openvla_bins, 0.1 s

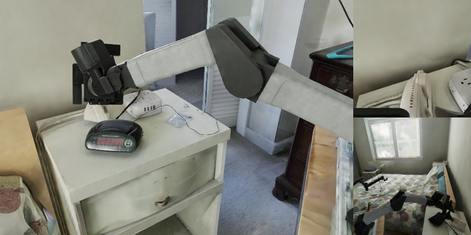R -226 -47 800, -36 -11 93, 93 -1 37, 74. Camera 617, 0 -87 -49

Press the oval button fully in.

127 130 129 128 128 128 255
